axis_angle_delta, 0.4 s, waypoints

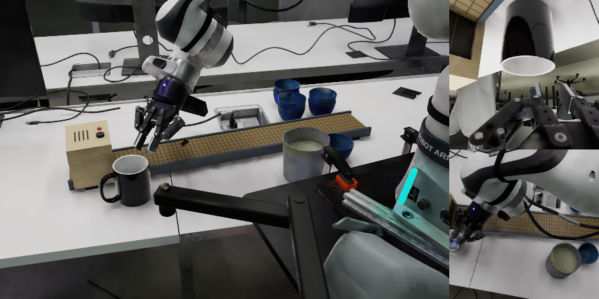R 461 397 140, -51 61 -60, -77 -64 0, 29. Camera -384 528 667, 79 -30 -54, -36 -93 0

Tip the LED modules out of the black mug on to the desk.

position: -2.3 1.7 -2.9; rotation: -0.41 -0.86 -0.31 0.7; gripper: 3.0
